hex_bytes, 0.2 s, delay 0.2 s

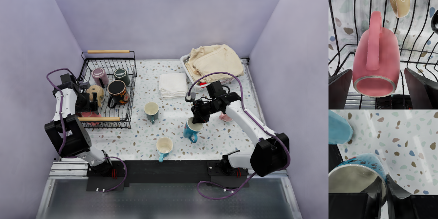R 134 818 392, -68 74 6, 32 22 92, 8. L -414 842 449, -3 97 25, 99 0 15, 85. Camera 957, -1 87 49, 100 1 0

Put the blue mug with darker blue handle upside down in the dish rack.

8F680C7D28318C1924FFF8D788773172C97188B002
